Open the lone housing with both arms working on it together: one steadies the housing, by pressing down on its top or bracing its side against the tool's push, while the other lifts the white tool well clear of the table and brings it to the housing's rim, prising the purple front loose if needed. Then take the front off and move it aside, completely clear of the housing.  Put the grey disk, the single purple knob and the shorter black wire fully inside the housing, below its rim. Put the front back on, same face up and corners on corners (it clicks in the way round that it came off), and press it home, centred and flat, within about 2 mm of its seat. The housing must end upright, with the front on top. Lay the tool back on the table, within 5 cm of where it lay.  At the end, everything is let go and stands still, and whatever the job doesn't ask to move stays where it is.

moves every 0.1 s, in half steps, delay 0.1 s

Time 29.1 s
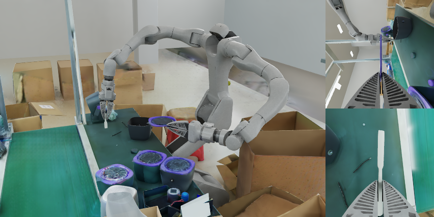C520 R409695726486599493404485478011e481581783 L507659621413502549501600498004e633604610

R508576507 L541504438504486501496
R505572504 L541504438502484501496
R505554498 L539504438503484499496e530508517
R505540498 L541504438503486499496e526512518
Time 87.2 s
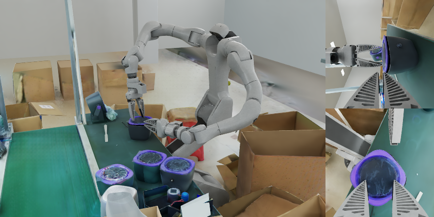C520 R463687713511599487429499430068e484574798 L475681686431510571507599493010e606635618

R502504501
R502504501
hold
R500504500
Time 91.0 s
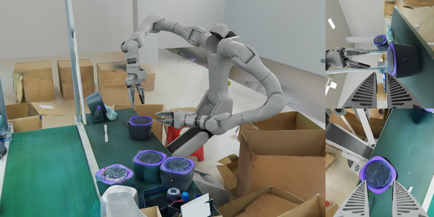C520 R463665713511599487429499429069e486564800 L490675696408506540505600498023e644637642

L509530522503470503494
L508528518504474501500
L494526504502484501500
L489528502502492501500
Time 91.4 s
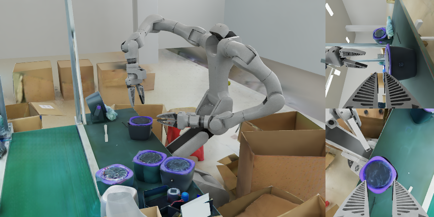C520 R463665713511599487429499429069e486564800 L492681701403504526504600499017e647641655

L485524501
L488510498
L489506496
L488508498
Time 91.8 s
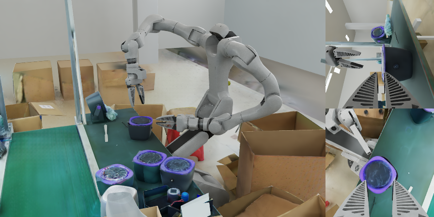C520 R463665713511599487429499429069e486564800 L490685702403504525504600500017e645643657

L486510497
L487506495
L489506496
L491506497
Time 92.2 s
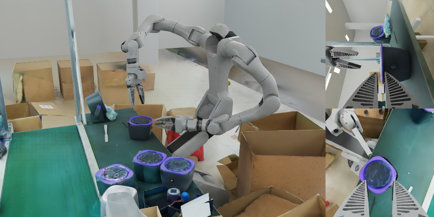C520 R463665713511599487429499429069e486564800 L488687702403504525504600500017e643645658

L491506497
L491504497
L492500497
L495498496
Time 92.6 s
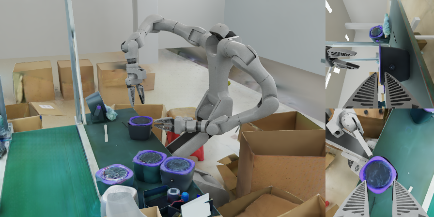C520 R463665713511599487429499429069e486564800 L487688702403504525504600500017e642646658

L495496496
L496498494
L497498497
hold
hold
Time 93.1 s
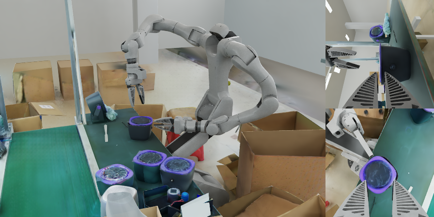C520 R463665713511599487429499429069e486564800 L487688702403503524503600500017e641646658

hold
L494498500
L487496502
L490498503
L490498503
L490498503
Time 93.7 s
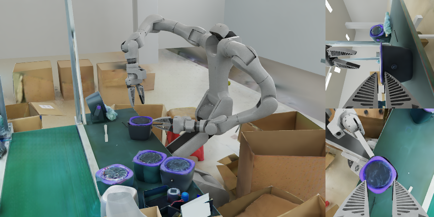C520 R463665713511599487429499429069e486564800 L485687702403503524503600500017e641647658

L492498504
L494500504
L494500504
L495502502
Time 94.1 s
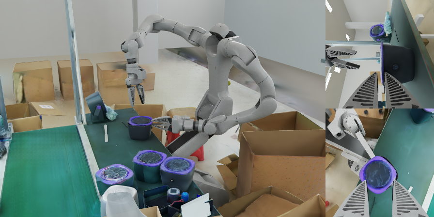C520 R463665713511599487429499429069e486564800 L483687702403503524503600500017e640647659

L495504502
L494504504500500500483
L496502505500500500483
hold
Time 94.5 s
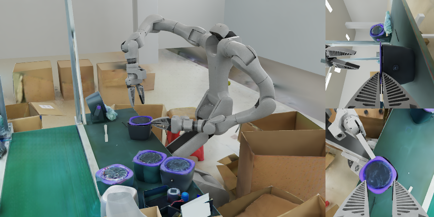C520 R463665713511599487429499429069e486564800 L482687702403503524503600500004e639648659

hold
hold
hold
hold
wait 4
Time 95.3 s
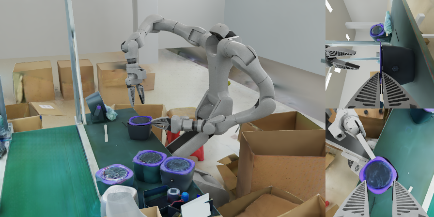C520 R463665713511599487429499429069e486564800 L482687702403503524503600500004e639648659

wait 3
L500496500
L500492500
L503490499
L503490499
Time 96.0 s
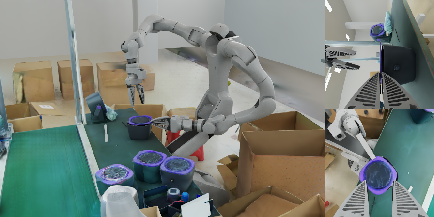C520 R463665713511599487429499430069e486564800 L482685703403503524503600500004e639648659

L503492497
L503492497
L503496497
L502500494
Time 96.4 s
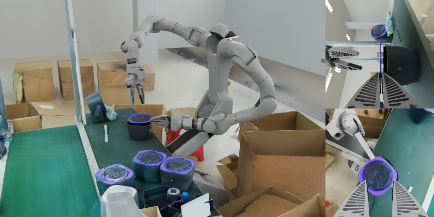C520 R463665713511599487429499430069e486564800 L482684703403503524503600500004e640647659

L502502494
L502502494
hold
hold
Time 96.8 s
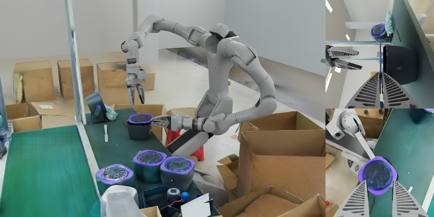C520 R463665713511599487429499430069e486564800 L483684702403503524503600500004e640647658

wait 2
R499514502 L504498495501506498496
R497526501500502500500 L508498488499510497496
R499536502500504500500 L509498486497514497496
R500540506 L510500489499514496496
R504530508 L506498496499508497496
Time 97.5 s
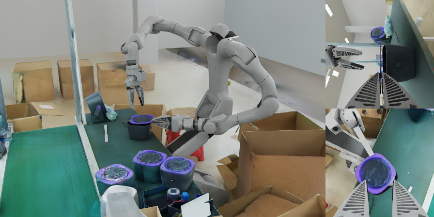C520 R462670713511598486428498431069e485566799 L485684699405506532506600499004e640644651

R502526507503502499500 L506498496498508499496
R500528506e498498493 L505498493498508499496
R500530506503502499500e498498493 L503498491498508499496
R500514500 L501498496
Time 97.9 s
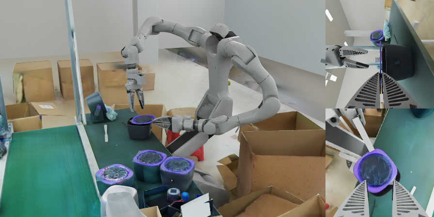C520 R462674714511599487427499432069e485567799 L486684698407507536506600498004e640643647

R500510500
R503516503500502500500
R505518504
R507520505
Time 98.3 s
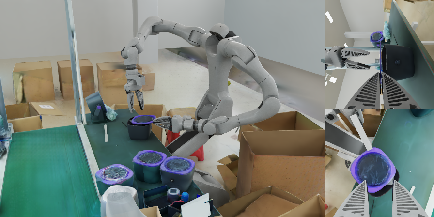C520 R461675713510599487426498433069e485567798 L486684698407507537506600498004e640642646

R506520506
R504520506
R504514506
R502510505
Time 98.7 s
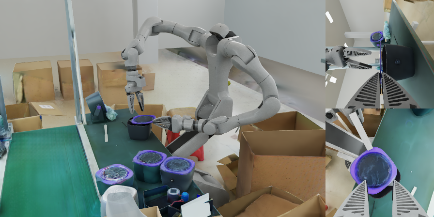C520 R462676713510599486426498433069e485568798 L486684698407506537506600498004e640643646

R502510505
R502510505
R504508506
R501504503
hold
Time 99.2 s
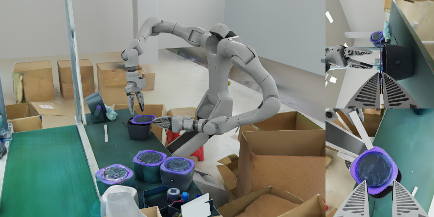C520 R462677714511599487426499433069e485568798 L485684698407507537506600498004e639643646

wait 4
L494502500
L487502502501502498496
L482500502
L482498502500502500496
L489500502
